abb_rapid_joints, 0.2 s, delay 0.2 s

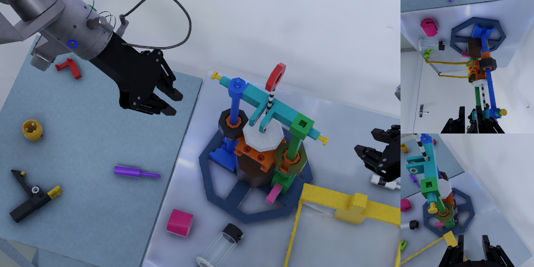R joints 116 60 -122 -96 77 28 32, 506 -158 212, 35 62 -71, 87 -49 0, 28. L joints -102 46 97 -74 128 -17 75, 471 124 247, -4 -68 -73, 100 -8 2, 17. Camera 104 -29 1031, 39 12 -91, 29 -96 0
T_ROB_R: MoveAbsJ [116.1,59.8,-121.7,-96.3,77.3,27.9,32.4], vmax, fine, tool0;
T_ROB_R: g_MoveTo 28.5;
T_ROB_L: MoveAbsJ [-101.6,46.1,97.4,-74.3,128.3,-16.7,75.5], vmax, fine, tool0;
T_ROB_L: g_MoveTo 16.7;

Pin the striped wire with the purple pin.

T_ROB_R: g_MoveTo 29.4;
T_ROB_L: MoveAbsJ [-108.3,42.8,111.9,-78.1,139.2,-23.5,75.7], vmax, fine, tool0;
T_ROB_L: g_MoveTo 17.4;
